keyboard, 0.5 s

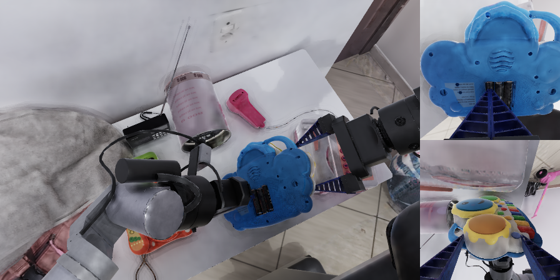R 194 584 173, -69 71 -15, 22 0 -98, 88. L 87 635 123, 67 70 24, 68 -71 17, 3. Camera 746, 0 93 37, 100 0 0

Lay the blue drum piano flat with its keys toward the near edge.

R> a1 r1 x41 L> a32 r52 s44 k1 e1 x1
